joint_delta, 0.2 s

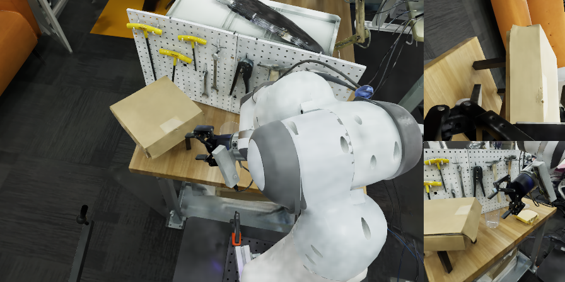R joints 27 5 -5 -154 106 125 -51, 360 321 212, 9 89 -45, 33 40 86, 87. Camera -130 162 1086, 51 9 -85, 18 -98 0

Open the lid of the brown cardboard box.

R501504502504514496490500
